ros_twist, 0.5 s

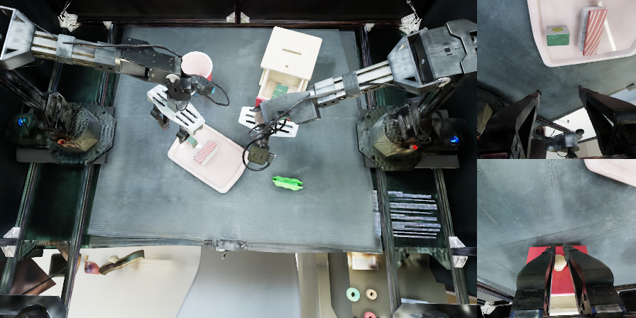R 19 -99 63, 25 -7 -96, 28 96 1, 8. L -40 158 132, -21 16 -96, -63 -78 1, 47. Camera -318 -24 836, 29 1 -96, 2 -100 -1

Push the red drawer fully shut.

right_twist: {linear: {x: 0.000, y: 0.000, z: 0.004}, angular: {x: 0.00, y: 0.00, z: 0.00}}
right_gripper: {position: 0.007}
left_twist: {linear: {x: -0.001, y: 0.001, z: -0.001}, angular: {x: 0.01, y: 0.00, z: 0.00}}
left_gripper: {position: 0.046}
